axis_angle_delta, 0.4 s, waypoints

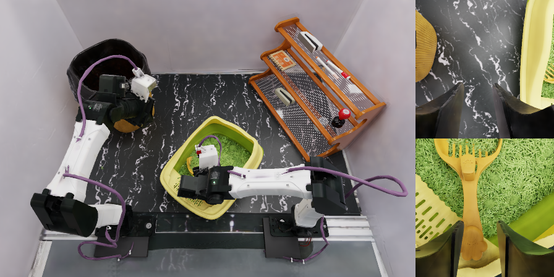R 118 5 129, 62 8 -78, 20 -98 6, 40. L 313 218 255, 60 -40 -69, -55 -83 0, 36. Camera -185 3 956, 50 1 -86, 1 -100 -1

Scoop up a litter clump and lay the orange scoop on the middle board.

right position: 1.0 1.3 -2.9; rotation: 0.26 0.93 0.27 5.4; gripper: 4.1
left position: 0.0 0.0 0.0; gripper: 3.5
